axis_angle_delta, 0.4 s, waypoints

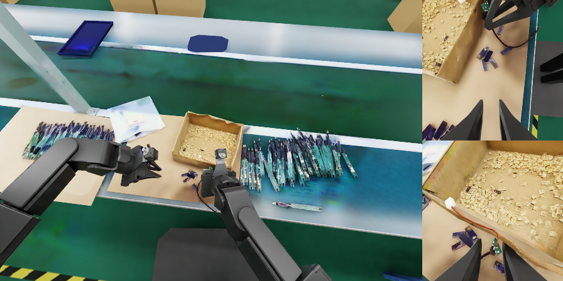R 426 37 44, 65 37 -67, 24 -93 -28, 25. L 409 190 77, 5 -62 -78, -100 -9 0, 19. Base. Camera 218 27 620, 49 0 -87, 2 -100 0

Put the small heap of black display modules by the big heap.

right rotation: 0.25 -0.79 -0.56 0.6; gripper: 0.0
left position: -0.1 -0.1 0.0; rotation: -1.00 -0.02 -0.08 0.7; gripper: 2.0
base: -0.1 0.0 0.0
